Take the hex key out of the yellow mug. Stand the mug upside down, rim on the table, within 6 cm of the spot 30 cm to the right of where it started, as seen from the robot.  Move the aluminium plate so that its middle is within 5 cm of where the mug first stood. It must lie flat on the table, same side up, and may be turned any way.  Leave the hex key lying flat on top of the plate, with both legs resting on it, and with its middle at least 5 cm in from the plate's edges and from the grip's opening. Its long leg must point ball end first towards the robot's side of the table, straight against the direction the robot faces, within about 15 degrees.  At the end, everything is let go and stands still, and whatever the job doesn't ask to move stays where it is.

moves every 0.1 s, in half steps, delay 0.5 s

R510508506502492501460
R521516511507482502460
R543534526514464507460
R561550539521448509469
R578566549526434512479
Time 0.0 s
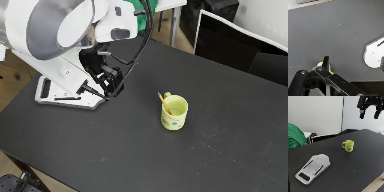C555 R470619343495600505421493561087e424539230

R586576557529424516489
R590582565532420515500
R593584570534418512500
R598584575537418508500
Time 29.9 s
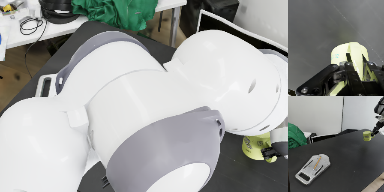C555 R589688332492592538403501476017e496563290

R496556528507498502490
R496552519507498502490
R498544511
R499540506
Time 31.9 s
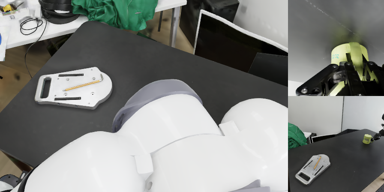C555 R592703332489580559402500482017e508575283

hold
R498498499500500500521
R498498499500500500521
R500484490500500500521
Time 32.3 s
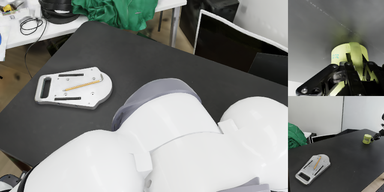C555 R592703332489580558402500482017e508575284

R501472479500500500513
R503444460
R499418447
R481396455
R461382468494500501500
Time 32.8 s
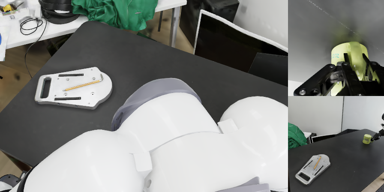C555 R593703332489580559402500482033e507574283

R414398500488502503500
R372422525483502504500
R328456548476504504500
R307482559471504501500
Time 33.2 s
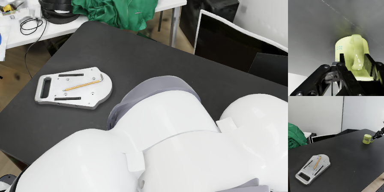C555 R596692328490579560402502482038e504569282

R292496561469506499500
R290498557468506497500
R293496553468506497500
R298494549468506495500
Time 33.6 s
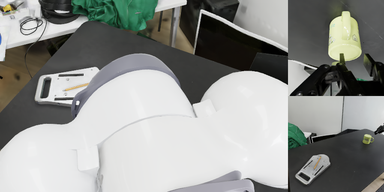C555 R585677332490581558402501482038e494557281

R304494548470506495500
R308496549471506493500
R315500551471506493500
R319504552473506490500
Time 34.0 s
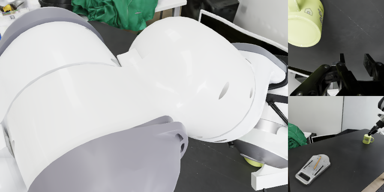C555 R557677346489587548401497483038e478546284

R322506556473506490500
R325508559475506490500
R330512562477506489500
R333514565479506489500
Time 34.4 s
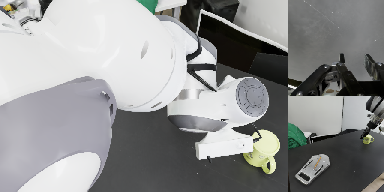C555 R527677357489593535401494486038e463539284

R333518567479506491500
R334520571481506490500
R333528576480506493500
R333534584478504493500
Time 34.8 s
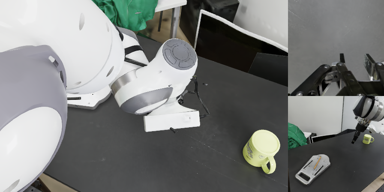C555 R499678368491597522401494488038e454537284

R335538592478504493500
R336542597478504493500
R335548600478506495500
R335552602476506495500
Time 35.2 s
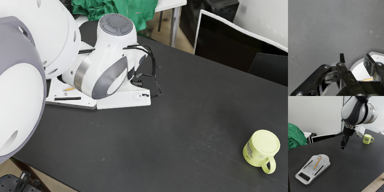C555 R472679377495599511400496491038e449538289

R333556602476506494500
R334560604478504493500
R338562605478504493500
R342562602480504493500
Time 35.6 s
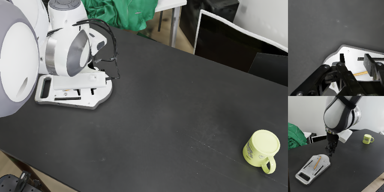C555 R445682388497600500400497493038e444542298

R376576590484504494500
R407590576488504493500
R450592555492502494500
R479586540495502495500
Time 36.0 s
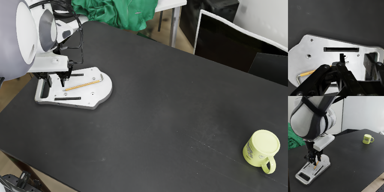C555 R419687399498599488400497495038e437552312

R495570530
R499556523
R501536520
R502522518
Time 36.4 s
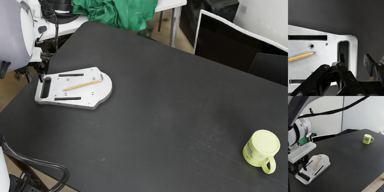C555 R401696408499598480400499496038e431564324

R502514516
R502512516
R503512514
R503514512
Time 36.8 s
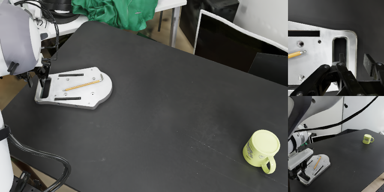C555 R401704409499598478400498497038e429571329

R500514508
R498510507
R495506503
R494500501
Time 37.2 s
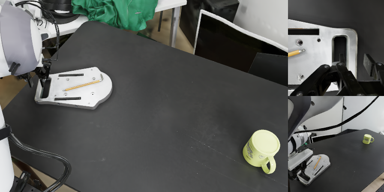C555 R401704410500598479400499497038e429573330

R496498501
hold
hold
R503498497
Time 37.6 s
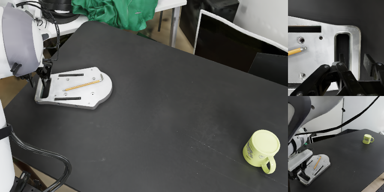C555 R401706412501598479400501497038e429574330

R503498497
R501498498
R501498496
R501498496
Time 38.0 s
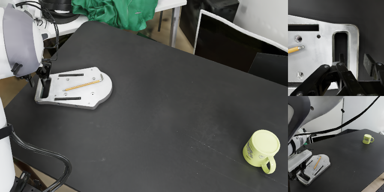C555 R401706412501598479400501497038e429574331

hold
R499506496
R498514499
R495522497
R496530499
R496534501
R497534505
R496534509
R495532512
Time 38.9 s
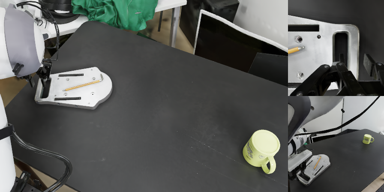C555 R401707411501598479400500497038e429575331

R495526514
R496518515
R496512515506500501500
R496508515506500501500
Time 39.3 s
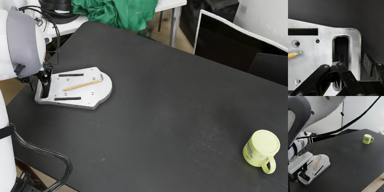C555 R401711410501597477400500497038e429576332

R496506515
R497506513
R498506511
R498506507
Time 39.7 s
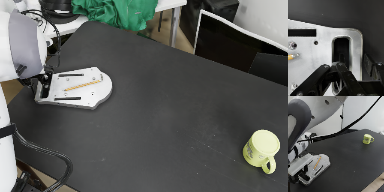C555 R401713410501597477400500497038e429578332

R499504504
hold
hold
hold
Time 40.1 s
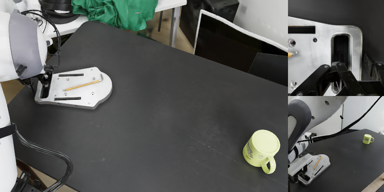C555 R400713411500598479400500497038e429578333

hold
R502500500500500498461
R504500499500500498461
R504498499500500498464
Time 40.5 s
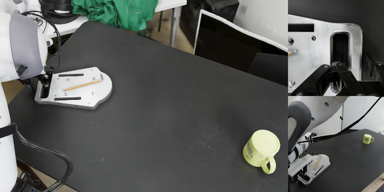C555 R400714411500598480400500497038e429579333

R502498500500500500474
R502484500500500500478
R502470500500500500478
R505452497500500500478
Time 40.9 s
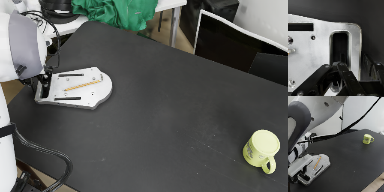C555 R400714412501598480400500497025e429579333

R509436494
R524432482500494500490
R542428469500490500490
R570432448498484500490
R595438432498478500490
R618444420500476500490
R631448411500472500490
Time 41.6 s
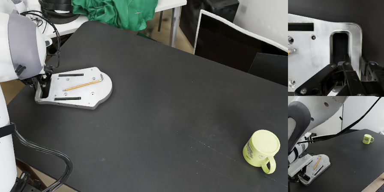C555 R400713412501598480400500497021e429578332

R633448404500472500490
R630448400500472502490
R624448402502472501490
R622448402502472501490
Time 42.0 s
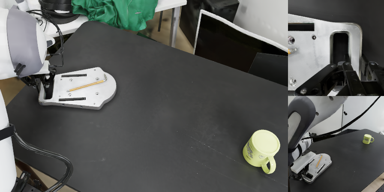C555 R408711407503598479401500490021e432573330

R620448403502472501490
R621450405502472501490
R622450409502472501490
R622452411502472501490
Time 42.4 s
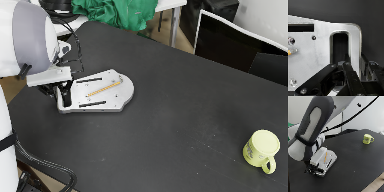C555 R426711397505598479403500477021e439565325

R623452413502472501490
R623452414504474501490
R622452417504474501490
R622454419504474501490
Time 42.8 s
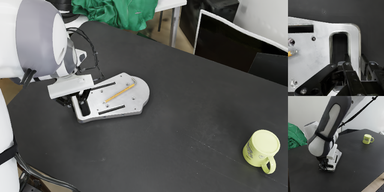C555 R443711386508598480406500465021e445559320

R621452421504476501490
R622454425504476501490
R620454428504476501490
R621454429504476501490
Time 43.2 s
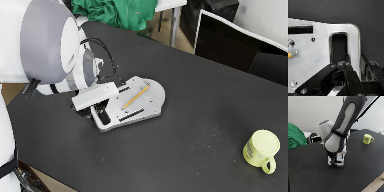C555 R461711376510598480412500453021e451555316

R612454436504478501490
R605454440504480501490
R585462451506482501490
R568468459506486501490
